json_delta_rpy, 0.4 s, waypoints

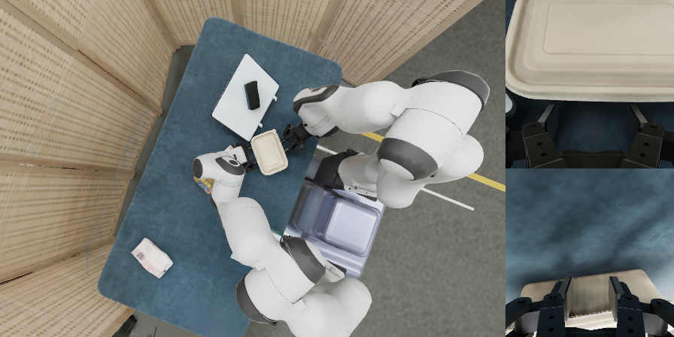R 332 -222 37, 34 60 -72, -74 64 19, 32. L 447 -124 26, -44 -44 -79, -71 70 0, 60. Camera 401 -17 1098, 2 -5 -100, -91 -41 0

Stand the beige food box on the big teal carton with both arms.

{"right": {"position": {"x": 10.5, "y": 10.1, "z": -5.0}, "rotation": {"roll": 0.2, "pitch": 0.6, "yaw": 0.8}}, "left": {"position": {"x": -7.5, "y": -9.3, "z": 0.6}, "rotation": {"roll": -0.1, "pitch": -0.1, "yaw": 0.2}}}
